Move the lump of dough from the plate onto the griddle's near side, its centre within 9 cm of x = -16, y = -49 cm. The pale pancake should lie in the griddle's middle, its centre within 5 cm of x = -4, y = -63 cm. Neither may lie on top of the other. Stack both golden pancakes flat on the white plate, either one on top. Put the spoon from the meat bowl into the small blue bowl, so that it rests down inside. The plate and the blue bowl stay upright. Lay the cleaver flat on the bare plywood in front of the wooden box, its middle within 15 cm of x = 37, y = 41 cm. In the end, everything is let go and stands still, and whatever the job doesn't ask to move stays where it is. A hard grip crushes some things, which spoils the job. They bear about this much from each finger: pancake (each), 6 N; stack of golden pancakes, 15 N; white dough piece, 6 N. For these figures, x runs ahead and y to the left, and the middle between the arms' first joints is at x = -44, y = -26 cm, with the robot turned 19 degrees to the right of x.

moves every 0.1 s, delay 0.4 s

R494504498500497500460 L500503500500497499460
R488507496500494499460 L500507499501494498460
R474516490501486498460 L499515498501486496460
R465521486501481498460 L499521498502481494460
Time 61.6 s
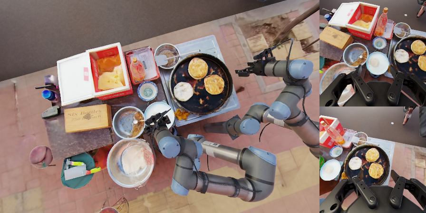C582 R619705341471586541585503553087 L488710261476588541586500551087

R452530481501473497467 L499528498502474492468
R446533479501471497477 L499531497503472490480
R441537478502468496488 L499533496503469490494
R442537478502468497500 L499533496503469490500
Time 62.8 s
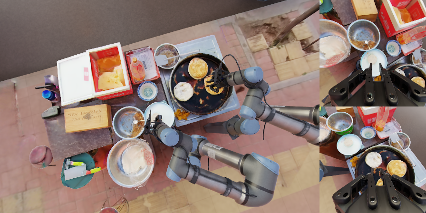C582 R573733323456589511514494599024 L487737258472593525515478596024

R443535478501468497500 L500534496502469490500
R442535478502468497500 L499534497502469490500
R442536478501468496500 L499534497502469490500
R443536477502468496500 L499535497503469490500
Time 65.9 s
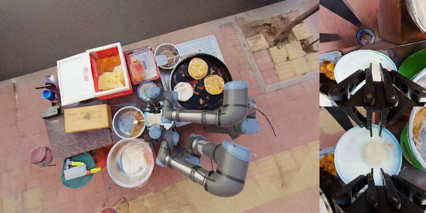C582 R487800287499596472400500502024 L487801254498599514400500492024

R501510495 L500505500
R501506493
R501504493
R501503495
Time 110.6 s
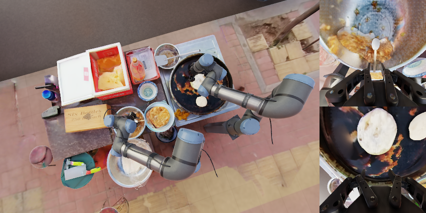C582 R557782359486599506488504401075 L454786265542591506487500599034

L504508500
L502504500500500500466
L502502500500500500466
L501500500500500500469
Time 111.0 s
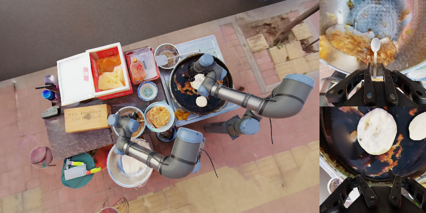C582 R557782359486599506488504401075 L457793265542591505489500599034

L501500500500500500483
L500500500500500500491
L500500500500500500491
L500500500500500500491
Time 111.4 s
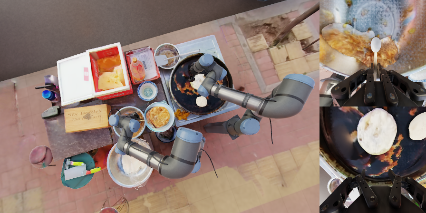C582 R557782359486599506488504401075 L457795265542591505489500599013

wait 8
L500493500
L500486500
L500470500
L500459500
L499451500
L499451500
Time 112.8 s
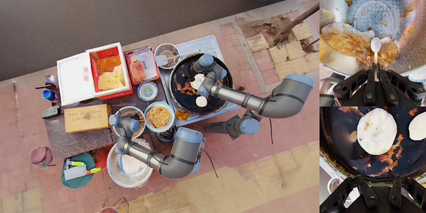C582 R557782359486599506488504401075 L458794265542590505489500599009

L499462500
L499473500
L499488500
L499494500
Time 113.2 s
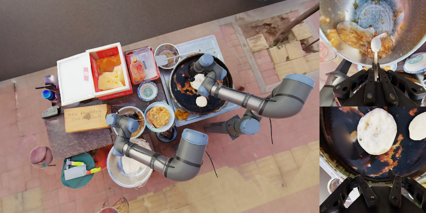C582 R557782359486599506488504401075 L458780265542590505489500599009

hold
hold
hold
hold
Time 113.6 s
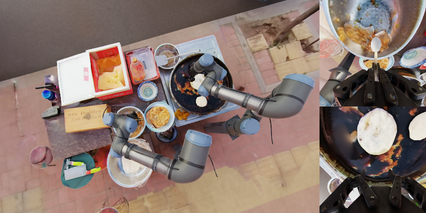C582 R557782359486599506488504401075 L458771265542590505489500599009

hold
L502500507500500502491
L504500513499500504491
L510501528499500508491
L513502538499500511491
L518503553499500515491
L520503559498500517491
L522504563498500517491
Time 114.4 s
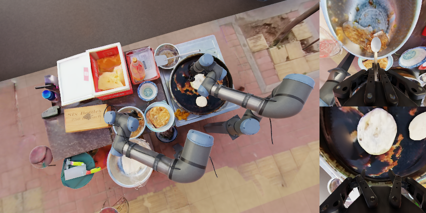C582 R557782359486599506488504401075 L458771268539592504489500599009

L522505563498500515491
L522510562499500511491
L522514562499500508491
L521518561500500504491
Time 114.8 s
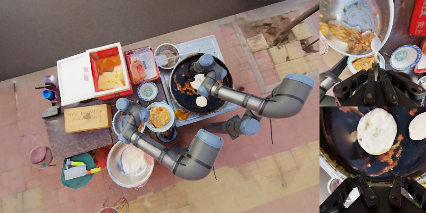C582 R557782359486599506488504401075 L464772287521598502489500599009

L521520561
L518525552
L517529544
L511536528
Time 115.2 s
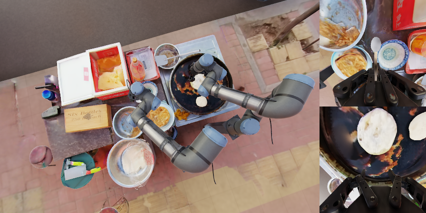C582 R557782359486599506488504401075 L471775309507600501489500599009

L507539520
L503539508
L503537503
L502529499
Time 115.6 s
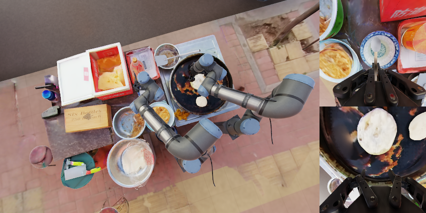C582 R557782359486599506488504401075 L477783327507600501489500599009

L501523499
L501514500
L501510500
L501506500499500499523
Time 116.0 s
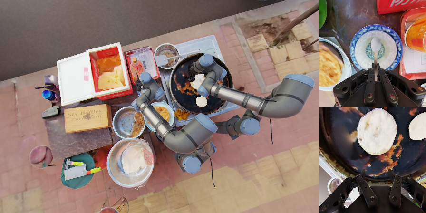C582 R557782359486599506488504401075 L478796331506600501489499599009

L501504499499500499523
L501503499499500499523
L501502500500500500512
hold
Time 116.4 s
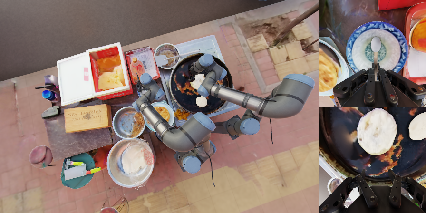C582 R557782359486599506488504401075 L478800331506600501489499599009

hold
hold
hold
hold
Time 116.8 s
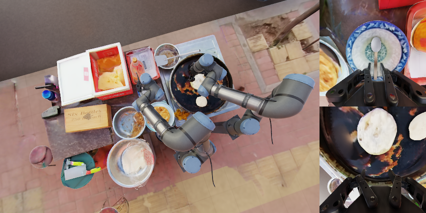C582 R557782359486599506488504401075 L478801331507600501489500599032

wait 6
L500494500
L500487500
L500472500
L499459501
L495452496
L490451490
L478460475500500501524
